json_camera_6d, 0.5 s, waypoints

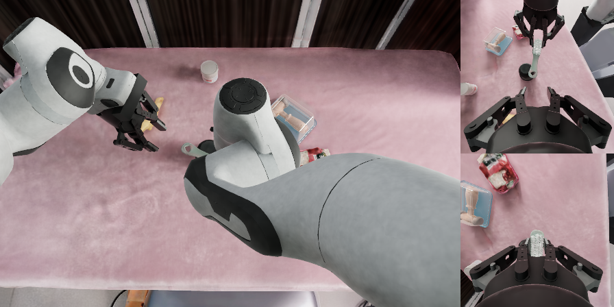R 6 29 782, -4 35 94, -36 87 -34, 30. L -173 -40 759, 49 46 74, -26 89 -38, 47. Camera 862, -2 -39 -92
{"right": {"position": [0.006, 0.029, 0.782], "rotation": [0.934, 0.346, -0.092, -0.357, 0.872, -0.336], "gripper": 0.030}, "left": {"position": [-0.173, -0.040, 0.759], "rotation": [0.834, 0.007, -0.552, -0.262, 0.885, -0.384], "gripper": 0.047}}

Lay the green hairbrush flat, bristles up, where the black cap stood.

{"right": {"position": [-0.029, 0.014, 0.781], "rotation": [0.962, 0.269, -0.053, -0.269, 0.890, -0.369], "gripper": 0.000}, "left": {"position": [-0.154, -0.035, 0.757], "rotation": [0.830, -0.009, -0.558, -0.245, 0.893, -0.378], "gripper": 0.047}}
